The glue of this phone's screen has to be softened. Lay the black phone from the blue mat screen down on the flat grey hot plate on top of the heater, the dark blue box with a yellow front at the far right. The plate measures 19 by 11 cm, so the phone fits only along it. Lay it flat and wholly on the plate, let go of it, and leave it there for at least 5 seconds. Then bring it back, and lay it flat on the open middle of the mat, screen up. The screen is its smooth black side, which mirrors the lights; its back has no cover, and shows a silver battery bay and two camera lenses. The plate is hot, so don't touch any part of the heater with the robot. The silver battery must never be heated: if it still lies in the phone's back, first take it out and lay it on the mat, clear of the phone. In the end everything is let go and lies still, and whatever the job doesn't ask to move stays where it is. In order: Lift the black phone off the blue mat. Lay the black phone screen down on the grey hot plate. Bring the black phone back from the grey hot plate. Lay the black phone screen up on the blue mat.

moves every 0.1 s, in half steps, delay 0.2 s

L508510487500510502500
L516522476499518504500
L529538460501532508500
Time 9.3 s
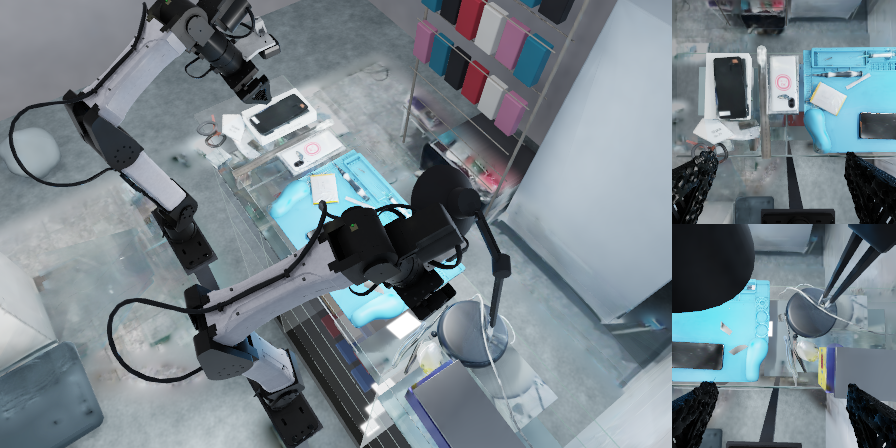C558 R536685338540588526557499418094 L455685452539588527554502416094

L539544445503544509500
L544544440505550507500
L543542442508552503500
L543538442508552501500
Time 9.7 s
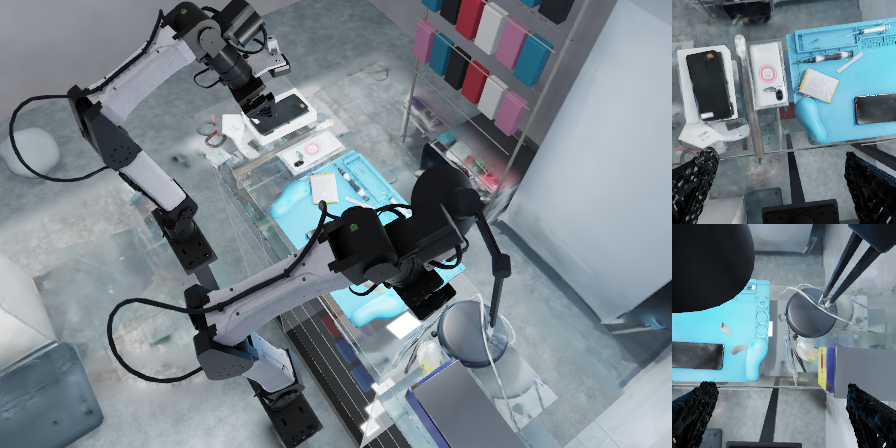C558 R536685338540588526557499418094 L459693446536591518541502409094

L545536442508554501500
L546536440508554499500
L548540439506554501500
L548546439504554503500
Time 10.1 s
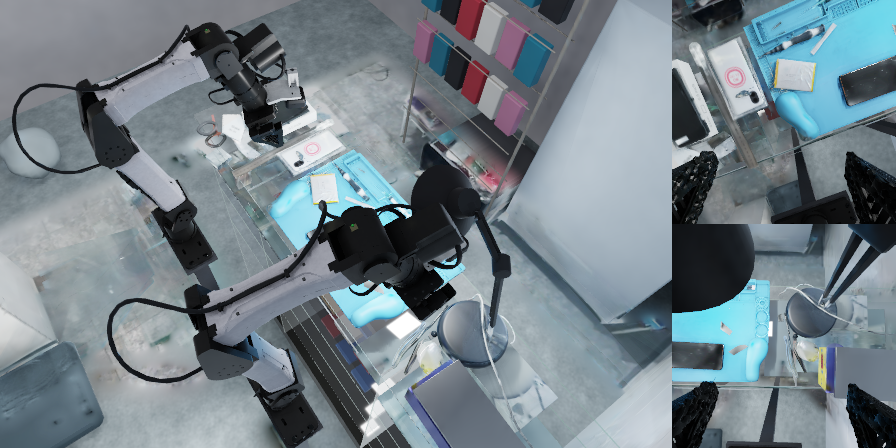C558 R536685338540588526557499418094 L465701437535593509516504401094

L550548439504554503500
L550554439501554504500
L550556437499556504500
L551554435499556504500
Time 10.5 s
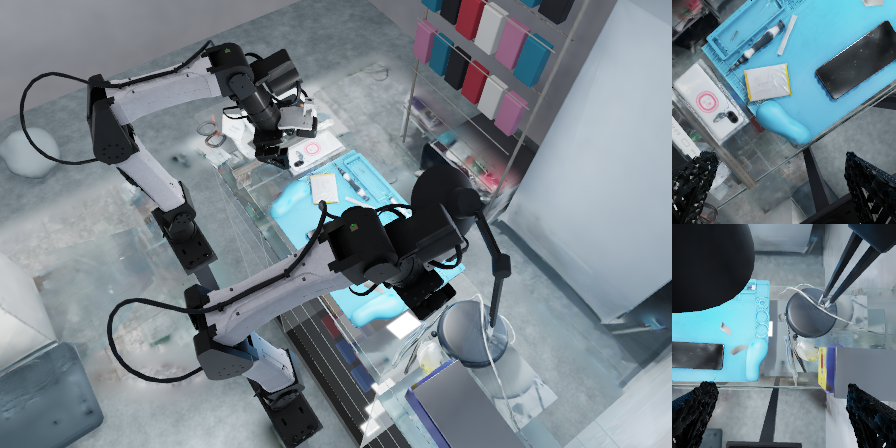C558 R536685338540588526557499418094 L472709427533594502490506401094

L551554433498558502500
L550556429496558501500
L548556429495558503500
L535538447496542501500
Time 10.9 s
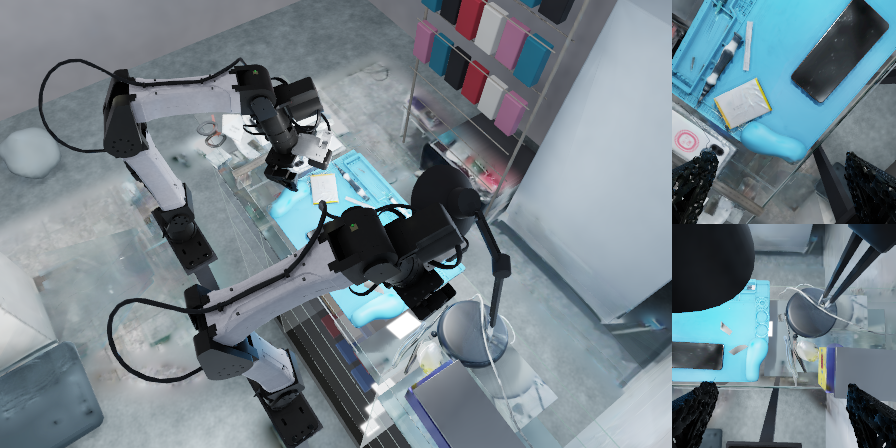C558 R536685338540588526557499418094 L479718419528596495464506407094

L533540446494542501500
L533542442494544501500
L526536447493538503500
L529544442493542505500
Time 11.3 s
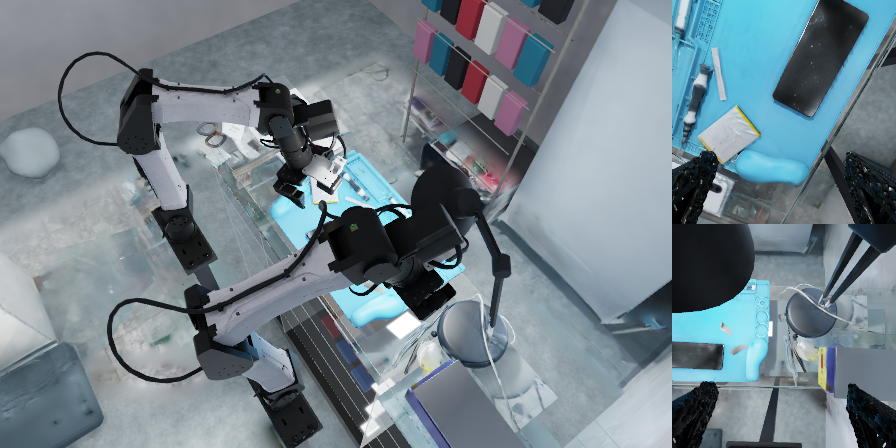C558 R536685338540588526557499418094 L485725412525596490445506417094

L534544440493544503500
L528534448492538501500
L530532450492536499500
L531524456492534497500
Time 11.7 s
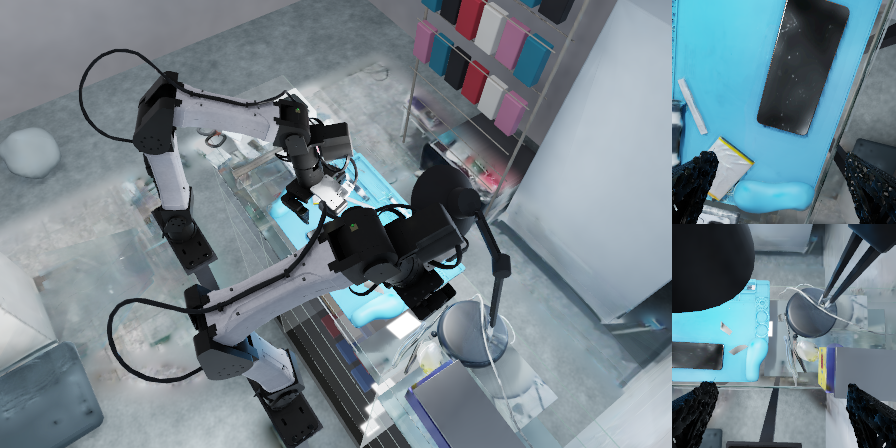C558 R536685338540588526557499418094 L489733405518597486430502428094

L531526454492532499500
L529526456492530499500
L524512463492524497500
L518506473490516496500
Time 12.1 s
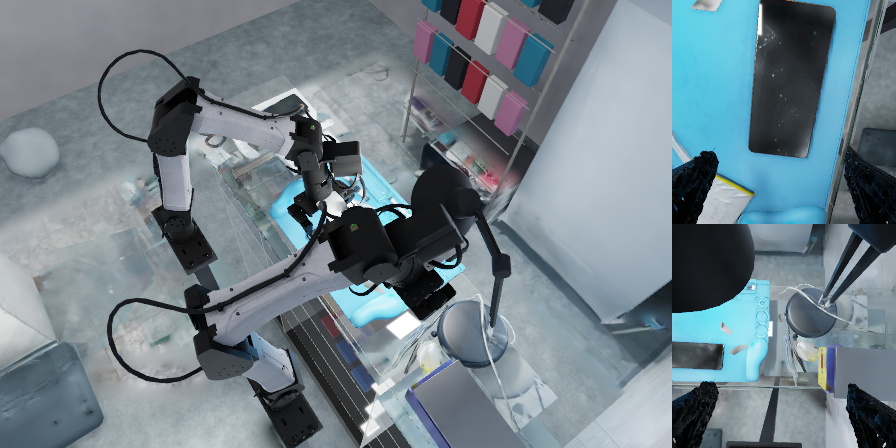C558 R536685338540588526557499418094 L493740401514598484421501439094

L514506478490512496500
L511510480492510497500
L507514481492508499500
L501520480492508501500
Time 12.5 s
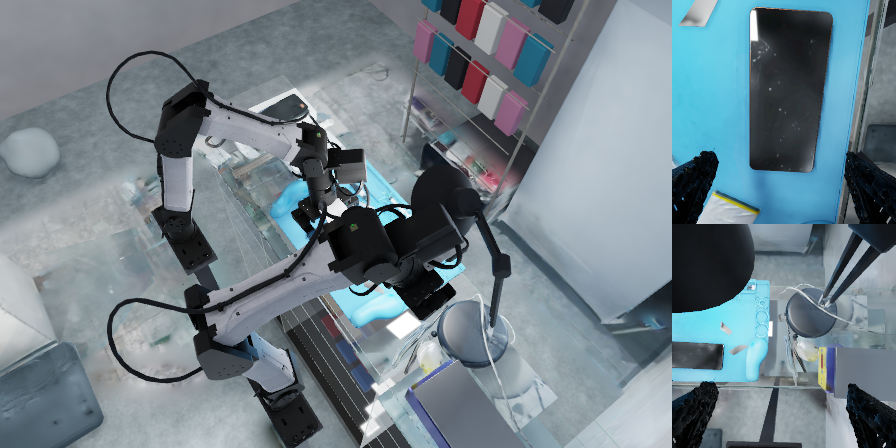C558 R536685338540588526557499418094 L495742399514597483418502443094

L497526481491508505500
L491528480491508505500
L489524480491506507500
L489516480493506505500
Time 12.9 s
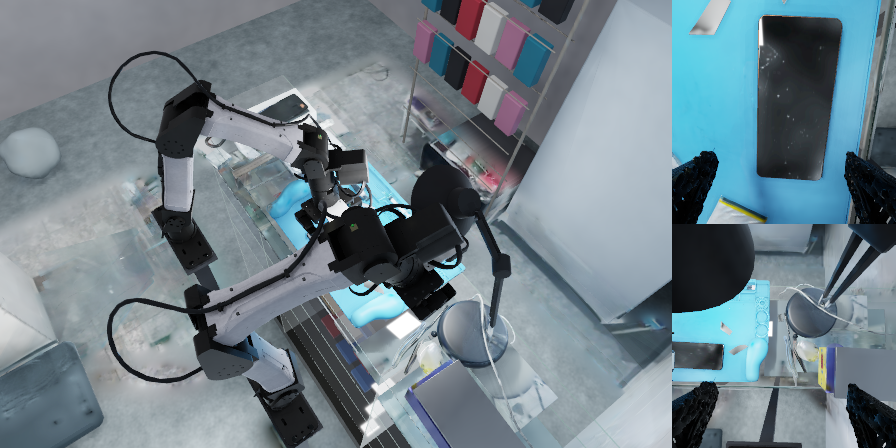C558 R536685338540588526557499418094 L497744399516597482417504444094

L491512480493506505500
L491510482493506505500
L489512482493506507500
L487512482493506507500
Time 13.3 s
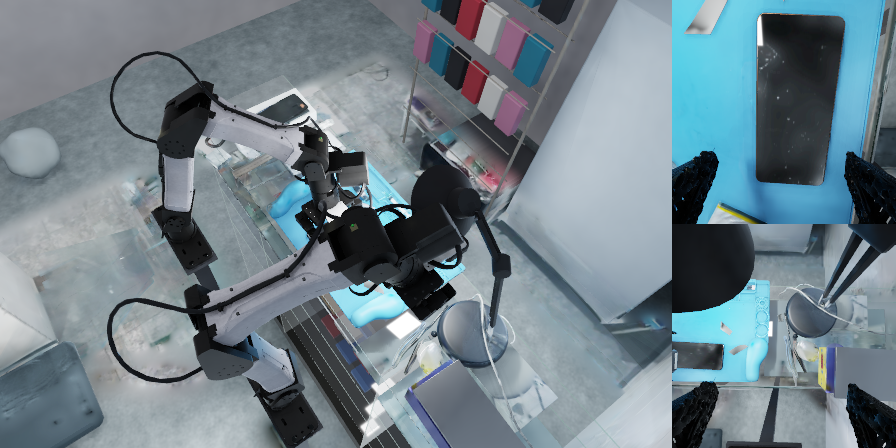C558 R536685338540588526557499418094 L497745399517597482417504444094

L488510484493506507500
L490506488495504505500
L493502493
L494500497
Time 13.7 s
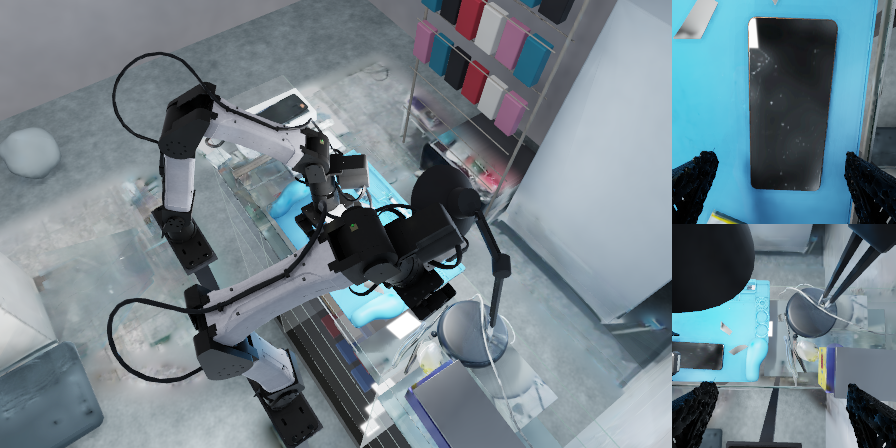C558 R536685338540588526557499418094 L496746397515597480416502445094

L496500499
L496500501
L496500501
L496502501
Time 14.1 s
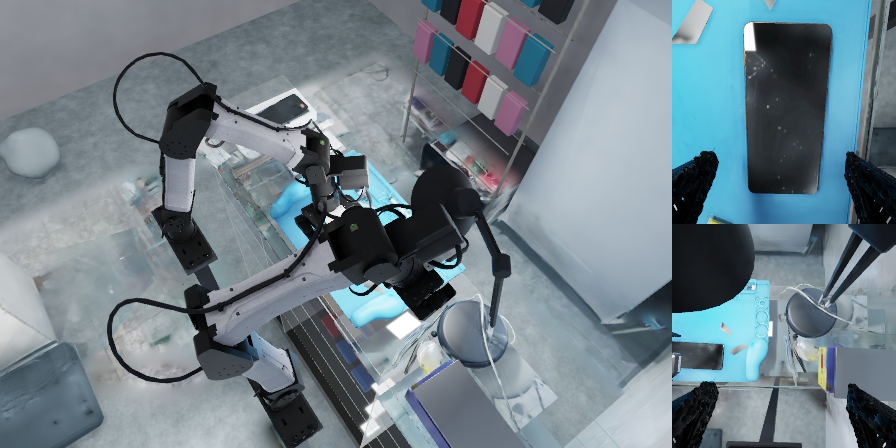C558 R536685338540588526557499418094 L496746397515597479416501446094

L496502501
L496500501
hold
hold
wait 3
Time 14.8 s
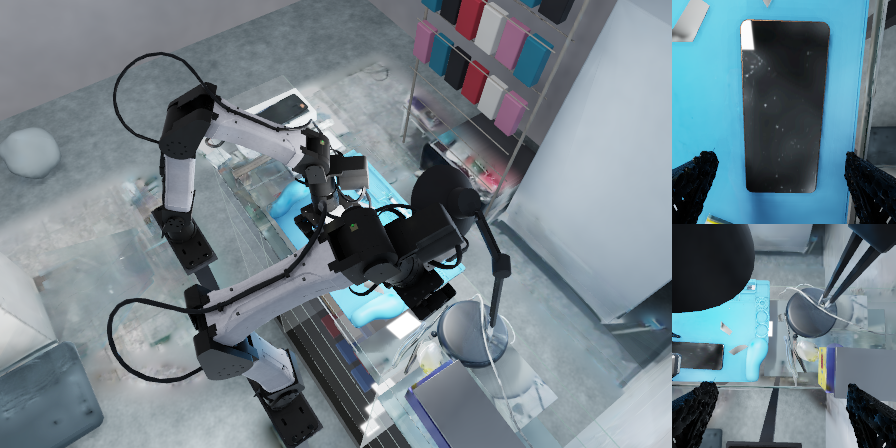C558 R536685338540588526557499418094 L496746397514597479416500446094

L502510500
L502522498
L503530496
L509530495
L517520497499500494500
L523514497499500492500
L523514497500500490500
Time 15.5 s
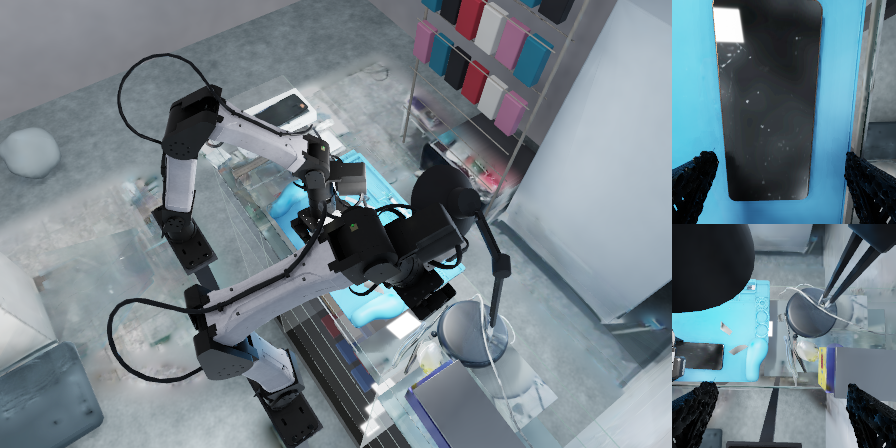C558 R536685338540588526557499418094 L493751396509597479416496446094

L519512497499500492500
L517512497499500492500
L519512497499500492500
L519512497499500492500
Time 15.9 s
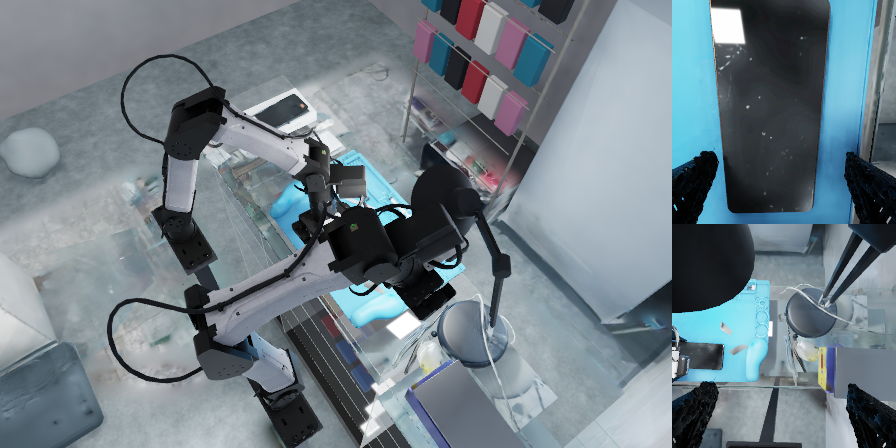C558 R536685338540588526557499418094 L494753396510597479416497447094

L519512497499500494500
L519508497499500494500
L517506497499500494500
L517502497499500492500
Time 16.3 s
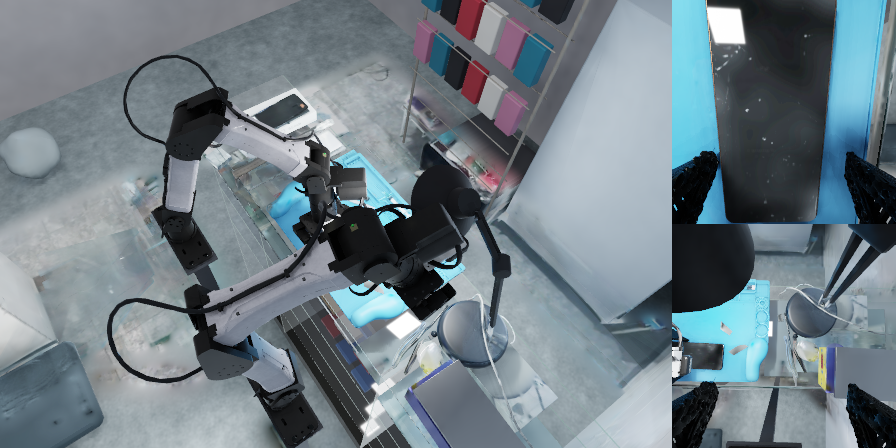C558 R536685338540588526557499418094 L494755396511597479416497447094

L517502497499500492500
L514500498499500492500
L516498499499500494500
L512498498
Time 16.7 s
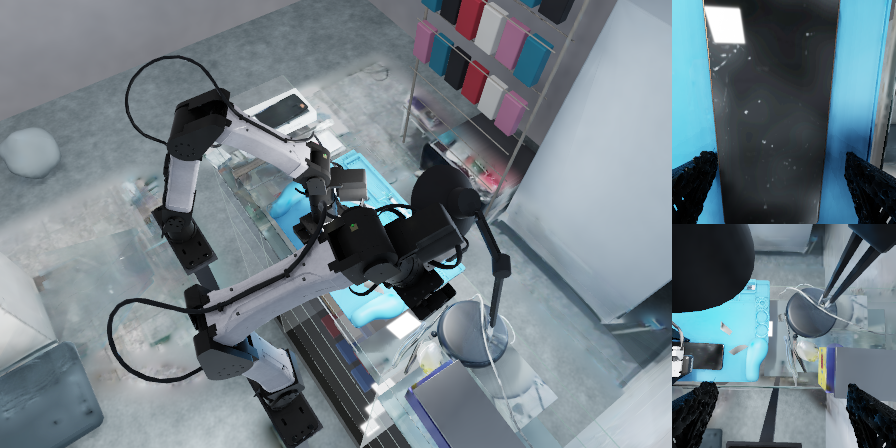C558 R536685338540588526557499418094 L494755396511597478416498447094

L512498498
L512498498
L512498498
L512498498
L512498498
L510498498
hold
L494496501
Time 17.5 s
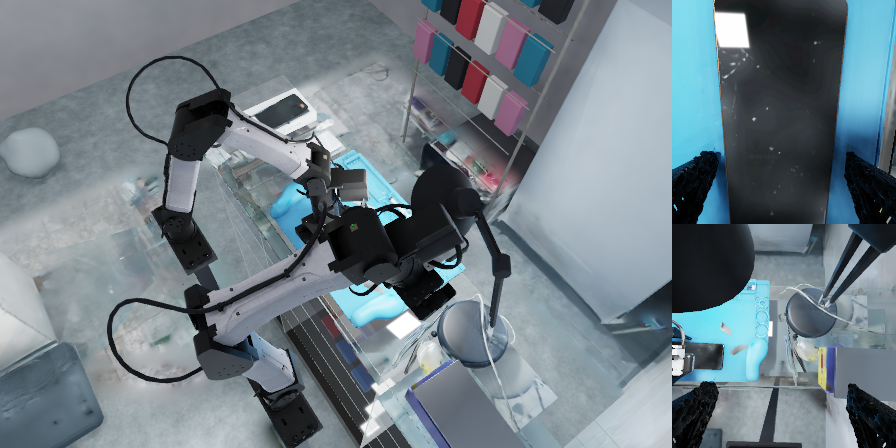C558 R536685338540588526557499418094 L496756396514597478415500447094

L492498501
L494498501
L496496501
L496496501
L496496501
L496496501
L498496502
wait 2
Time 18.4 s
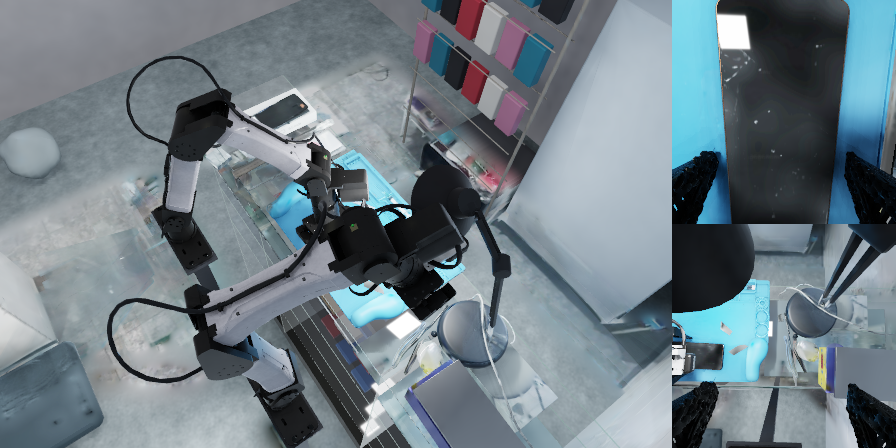C558 R536685338540588526557499418094 L496756395514597478415500447094

hold
hold
hold
L502500500500500498464
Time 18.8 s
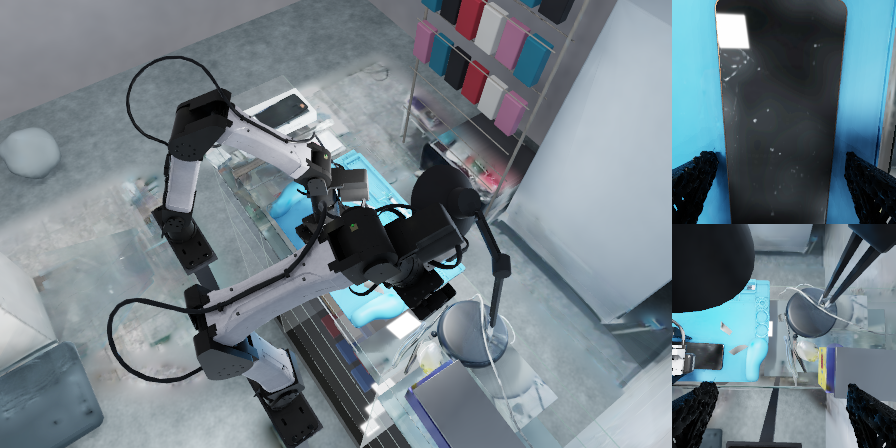C558 R536685338540588526557499418094 L496755395513597478415499447094

L500500500500500498464
L500500500500500498481
L500500500500500498484
L500500500500500498484
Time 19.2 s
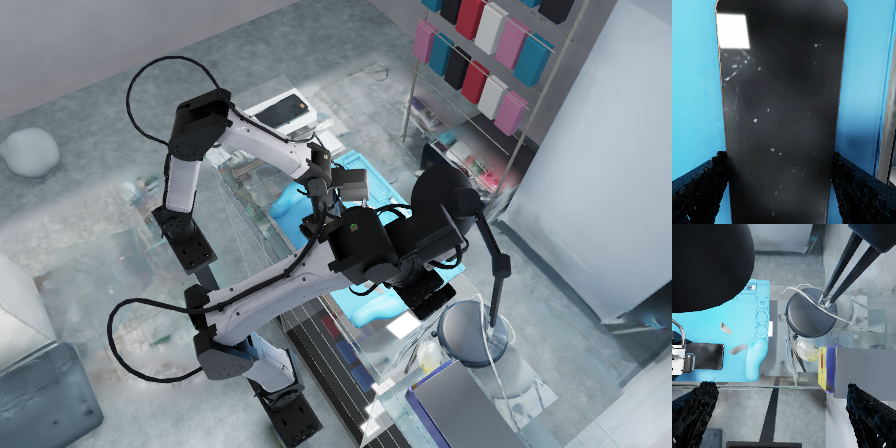C558 R536685338540588526557499418094 L496755396513597478415500447074

L500500500500500498484
R495508503506502501500 L500472500
R491518509514506504500 L500444500
R481530515525508506500 L498430500494484497490
R475528520536512504500 L500418500487470492490
R474524524542514503500 L498424500481458489490
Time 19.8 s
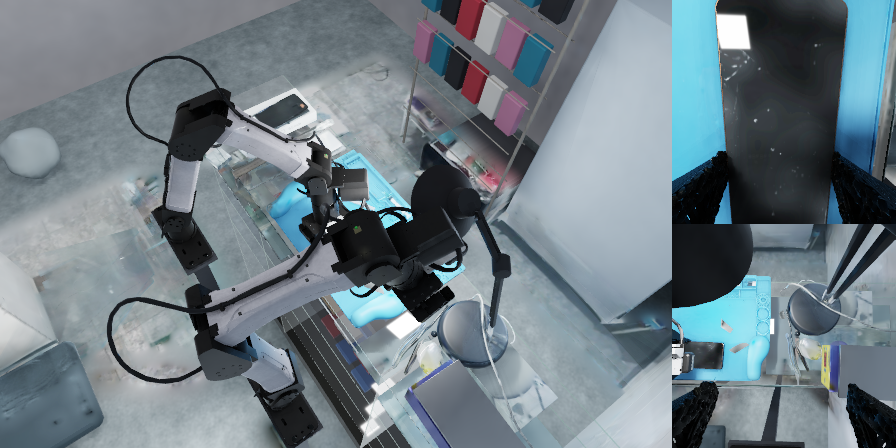C558 R535689339537589527557502418094 L496754396512597478416498447074

R477522529544516503500 L496438497475452490490
R481522531546516503500 L490458500470448495490
R483524532546514505500 L490472502468446497490
R483522532548514505500 L500470502469446493490
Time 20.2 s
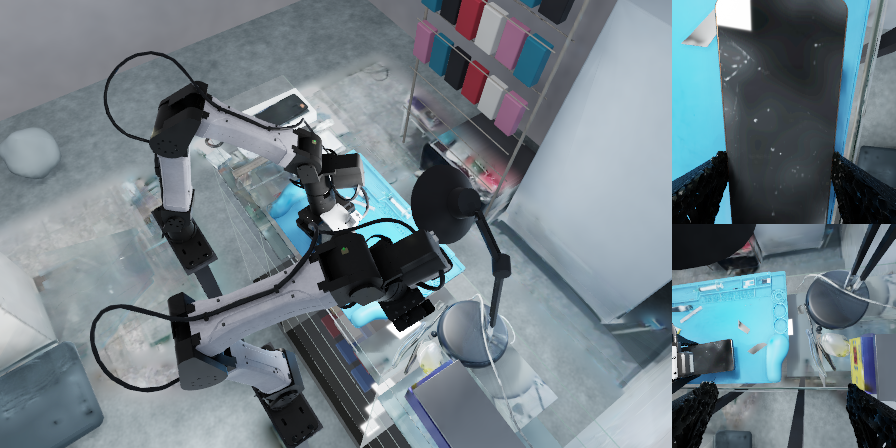C558 R529697341534586538550517415094 L495744394520594474425498434074

R483520534548514505500 L508464499467446489490
R482516538547512507500 L512460498466446487490
R484512540547510507500 L514460500464448486490
R485508542547510509500 L514462500463448488490
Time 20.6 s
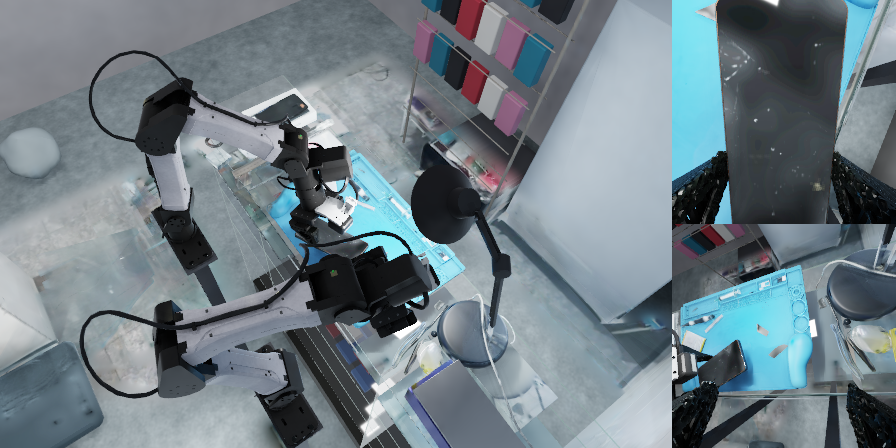C558 R525705344532580551542536417094 L491742395526591468444487418074

R485508542547510509500 L516462500461450488490
R485502544547508511500 L516460500461450488490
R485500546547506511500 L516458500459452488490
R484496550546504513500 L516456500457452487490
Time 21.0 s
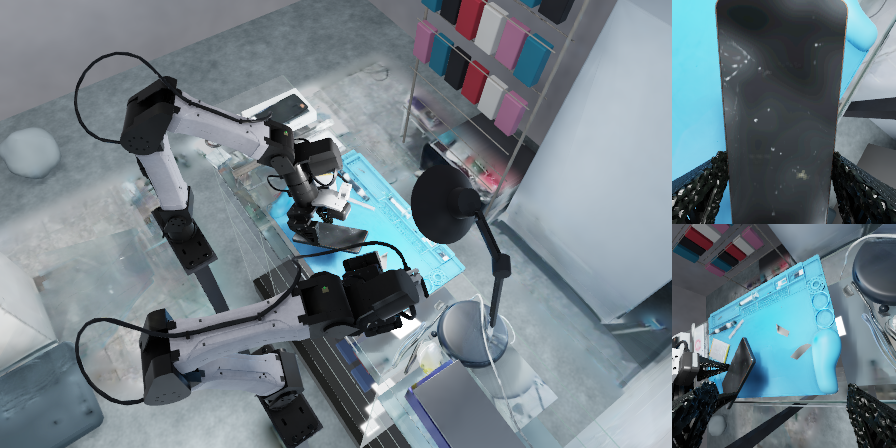C558 R521712349530571563533554423094 L490740394535586463465475410074

R482494552546502515500 L516456500457454487490
R479490555544498517500 L516456500455456487490
R479488553544496517500 L518454501455458487490
R479488555542494519500 L518454503454458487490
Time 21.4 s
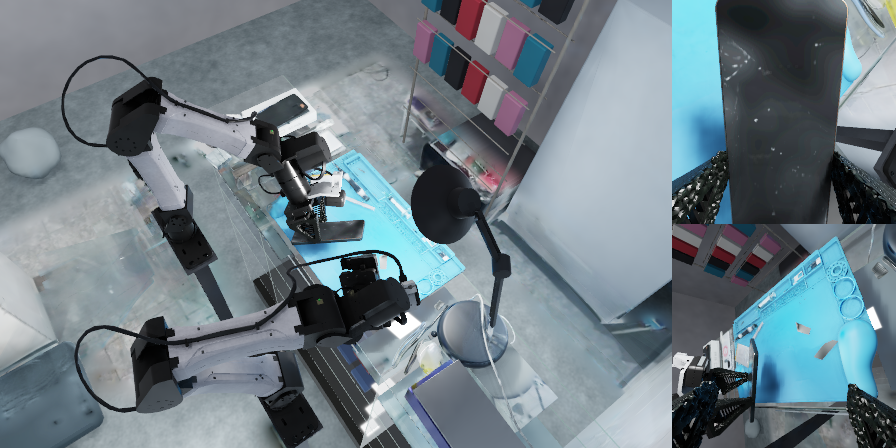C558 R518716354527562574523570433094 L488738394544579457487459410074

R479486553541494521500 L518452503453460489490
R479482555541492523500 L518450503453462489490
R479482553539492522500 L518448503451464488490
R479482553537490524500 L516448502451466488490
